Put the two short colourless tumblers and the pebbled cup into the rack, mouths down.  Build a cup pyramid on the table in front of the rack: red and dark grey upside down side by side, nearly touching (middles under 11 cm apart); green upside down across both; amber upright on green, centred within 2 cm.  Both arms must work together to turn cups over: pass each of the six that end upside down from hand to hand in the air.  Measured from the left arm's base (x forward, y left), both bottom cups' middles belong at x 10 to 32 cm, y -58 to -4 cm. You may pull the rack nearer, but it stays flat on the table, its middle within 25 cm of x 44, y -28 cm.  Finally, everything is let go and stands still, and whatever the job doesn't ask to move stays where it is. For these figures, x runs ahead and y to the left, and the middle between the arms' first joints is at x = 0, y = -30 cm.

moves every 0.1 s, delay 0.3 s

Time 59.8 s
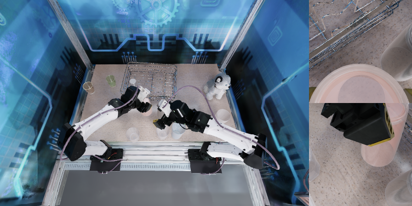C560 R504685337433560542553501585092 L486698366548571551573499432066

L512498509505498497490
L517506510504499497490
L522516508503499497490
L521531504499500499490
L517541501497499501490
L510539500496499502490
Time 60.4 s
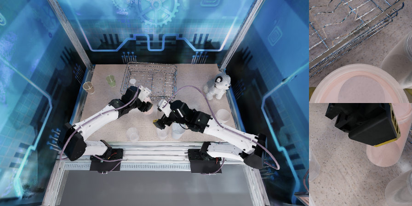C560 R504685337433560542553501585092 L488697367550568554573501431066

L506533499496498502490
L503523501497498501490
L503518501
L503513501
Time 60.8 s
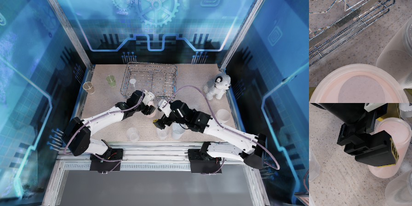C560 R504685337433560542553501585092 L492708366550570551572500430066

L503511501
L503510501
L503511501498499501490
L502511500497499502490
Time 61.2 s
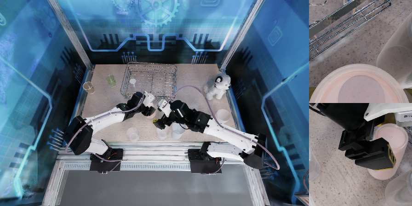C560 R504685337433560542553501585092 L492711366549570551572500430066

L502510500497499502490
L501505499
L500503499
L500503499
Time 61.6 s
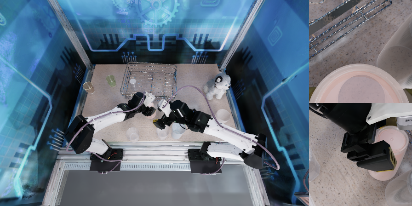C560 R504685337433560542553501585092 L493712366549571551572500431066

L500503499
L500503499
L500503499
L500503498
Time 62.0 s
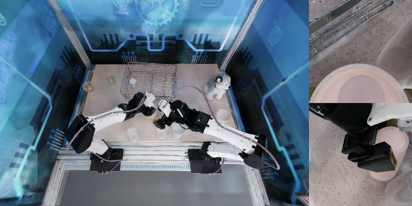C560 R504684337432560542553501585092 L493712367548571551573500431066

L499503498
L499503498
L498502498
L498502498
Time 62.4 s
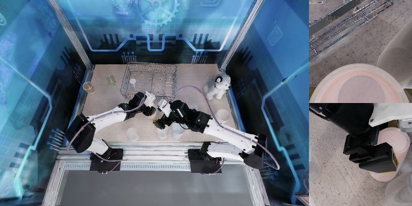C560 R504684338432560542553501585092 L493712367548571551573500432066

L498502498499500501520
L498502498499500501520
L498501498500500500514
L500496500
L492494491496499503500
L482493480490499508500
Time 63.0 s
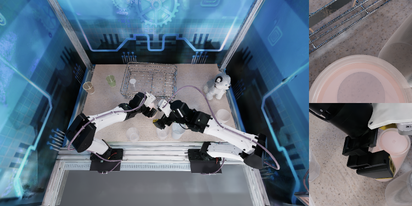C560 R504684338432560542553501585092 L492714366547573550573500432084

L488454488496496497510
L499411501505492483510
R489504492500496499500 L496403514509485472505
R478508485500492499500 L487416520507479466500
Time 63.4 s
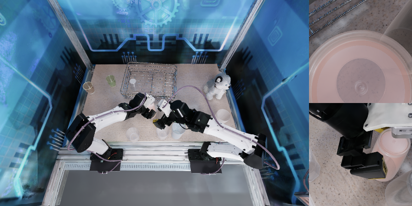C560 R504684338432560542553501585092 L489716363542579545574499432086

R460516470499486498500 L476450520500477467500
R449524461499482497500 L475468521498476466500
R444536457498481495500 L475476519498478465500
R445542460499483495500 L475475518499478463500
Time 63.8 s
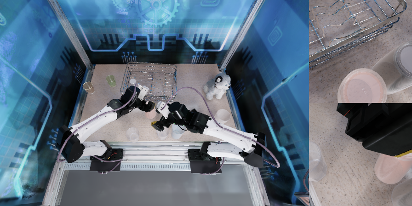C560 R500685333430560538548501588092 L487691366551564557581485444093

R460546477498490493500 L474467518502479462500
R473547490498495492500 L474462516504480461500
R487530501499499494500 L472460513506482460500
R494517503500500497500 L471460511506483459500
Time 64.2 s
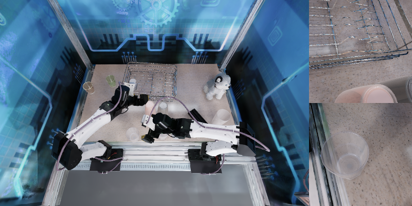C560 R483697319428566521528501596092 L477688372551554567585459469093

R498507502 L468466508506484462500
R499505502 L466471505507485465500
R500507501 L470478501506488472500
R501508501 L475482499506491479500
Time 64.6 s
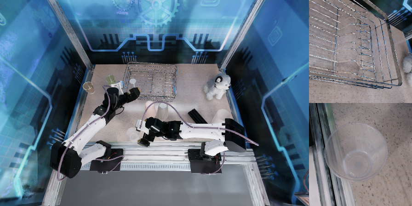C560 R479706317431570518525501597092 L466683376549538578572431489093

R501508501 L487481498507496486500
R501507501 L495482498508499492500
R501505501 L499483499508501495500
R501503501 L499485499508501497500
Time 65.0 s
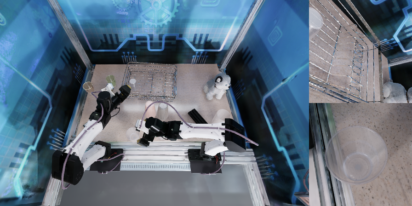C560 R478706317430570518525501597092 L456682377544528586554416500093

R501502501 L499486499507501498500
R501502501 L499487499507500498500
R501502501 L499487499506500498500
R501501501 L499490500505500499500
